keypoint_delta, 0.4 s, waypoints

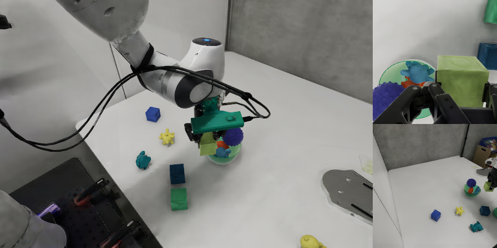R 42 535 478, 1 100 -2, -99 1 -13, 48. Camera 725, -3 68 73, 100 5 0

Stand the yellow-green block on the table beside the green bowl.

R621556457456501507540500505
